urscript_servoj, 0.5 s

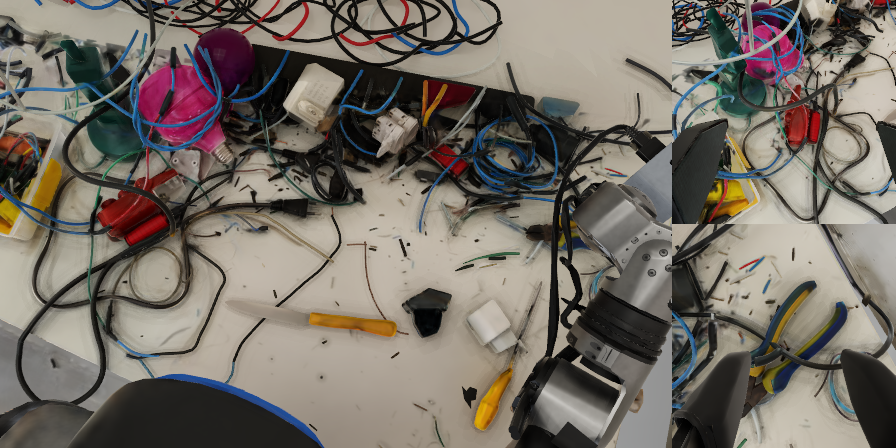R joints -63 -31 -12 27 86 70 -81, 384 -251 95, 48 -31 -82, -53 -85 2, 49. L joints 43 67 88 -6 -40 50 -84, 162 342 238, 71 -40 -58, -48 -88 3, 82. Camera 91 -30 696, 29 10 -95, 33 -94 0
servoj([-1.1000, -0.5466, -0.2068, 0.4704, 1.4946, 1.2235, -1.4164]) # right
rq_move(102) # right
servoj([0.7564, 1.1723, 1.5424, -0.1060, -0.6940, 0.8645, -1.4739]) # left
rq_move(0) # left

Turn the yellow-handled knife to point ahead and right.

servoj([-1.0559, -0.6288, -0.1717, 0.3889, 1.6727, 1.5737, -1.3307]) # right
rq_move(99) # right
